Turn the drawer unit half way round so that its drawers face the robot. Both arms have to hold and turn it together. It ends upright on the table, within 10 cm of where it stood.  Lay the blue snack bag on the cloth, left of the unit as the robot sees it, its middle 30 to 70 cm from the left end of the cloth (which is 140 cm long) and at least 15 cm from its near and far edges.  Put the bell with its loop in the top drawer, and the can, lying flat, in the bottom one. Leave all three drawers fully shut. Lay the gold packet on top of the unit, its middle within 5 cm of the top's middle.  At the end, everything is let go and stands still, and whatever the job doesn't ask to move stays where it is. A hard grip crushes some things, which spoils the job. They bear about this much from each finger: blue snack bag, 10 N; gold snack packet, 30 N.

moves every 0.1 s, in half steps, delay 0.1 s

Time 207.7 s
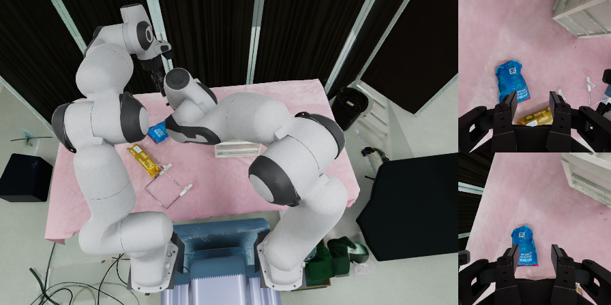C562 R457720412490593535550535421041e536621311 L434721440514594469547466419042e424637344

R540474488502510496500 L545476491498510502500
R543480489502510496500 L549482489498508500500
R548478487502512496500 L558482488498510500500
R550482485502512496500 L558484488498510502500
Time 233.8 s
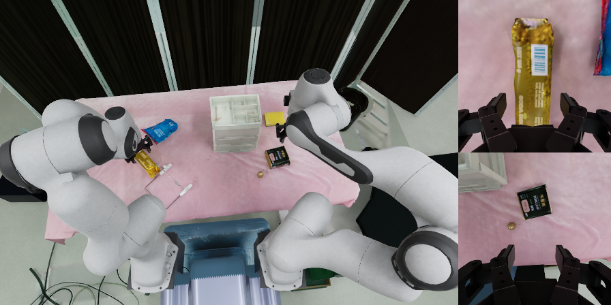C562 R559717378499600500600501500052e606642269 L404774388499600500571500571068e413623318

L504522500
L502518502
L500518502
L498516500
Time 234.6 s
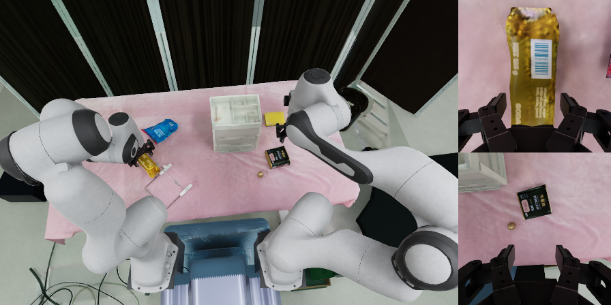C562 R559717378499600500600501500052e606642269 L404781388500600500571500571068e408627324

L498502500500500500481
L500502500500500500484
L500502500500500500493
hold
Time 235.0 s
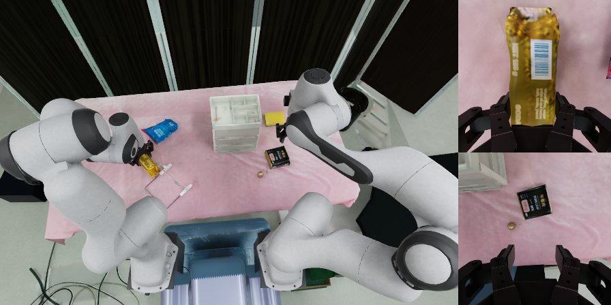C562 R559717378499600500600501500052e606642269 L404781388499600500571500571049e407627324

hold
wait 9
L498494502
L498488504
L498488504
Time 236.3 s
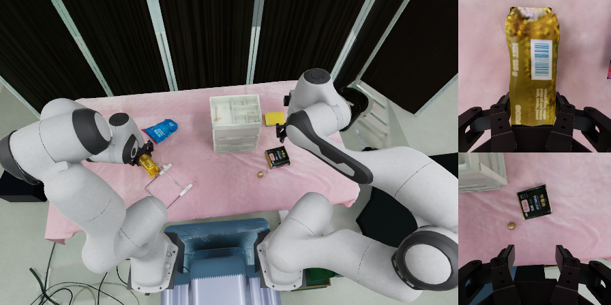C562 R559717378499600500600501500052e606642269 L404781389500600500571500571049e407627324

L498490502
L500494500
L500494500
L498494500
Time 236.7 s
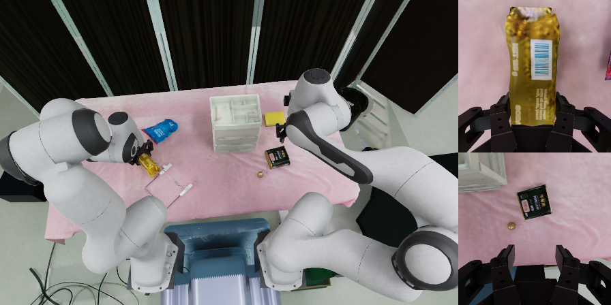C562 R559717378499600500600501500052e606642269 L404780389500600500571500571049e408627324

L498496498
hold
hold
hold
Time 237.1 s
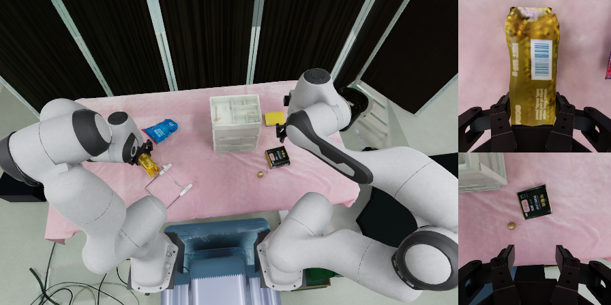C562 R559717378499600500600501500052e606642269 L404780389499600500571500571049e409625322

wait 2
L493474509
L486446515
L482428516
L487432513
L495466510
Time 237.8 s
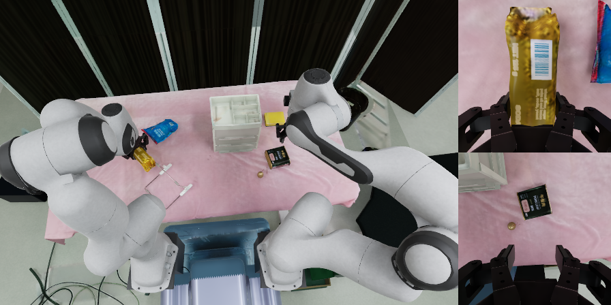C562 R559717378499600500600501500052e606642269 L401767392499600500571500571049e415622316

L498492502
L500508498
hold
hold
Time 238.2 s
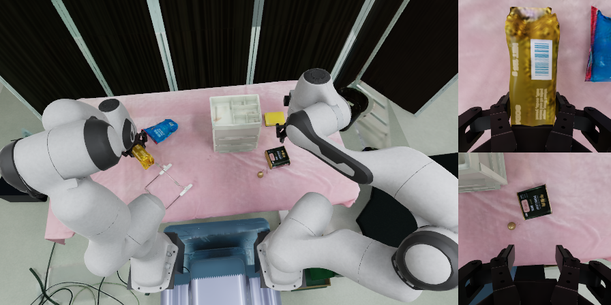C562 R559717378499600500600501500052e606642269 L400766392500600500571500571049e417621314

hold
hold
R498508500500504500500 L500470500500510500500
R494514497500510500500 L500440500500522500500
